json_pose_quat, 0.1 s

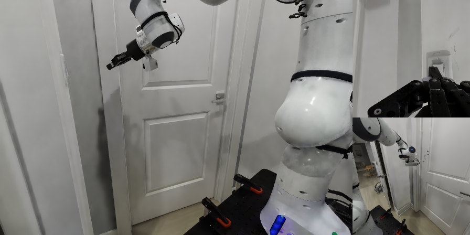R 730 151 507, 66 54 -52, -64 77 -1, 0. Camera -64 513 587, 68 -65 -34, -68 -73 4
{"arm": {"position": [0.730, 0.151, 0.507], "rotation": [0.465, -0.298, 0.818, 0.162], "gripper": 0.000}}

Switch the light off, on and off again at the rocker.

{"arm": {"position": [0.766, 0.188, 0.503], "rotation": [0.483, -0.288, 0.809, 0.171]}}
